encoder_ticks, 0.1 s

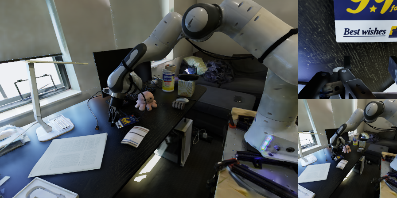R joints 2 54 10 -88 25 153 -75, 727 172 24, 17 35 -92, -88 47 1, 54. Camera 152 619 502, 50 -75 -43, -84 -53 -5
2069,2663,2166,1043,2337,3790,1193,54

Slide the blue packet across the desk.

2066,2681,2171,1043,2341,3813,1182,54
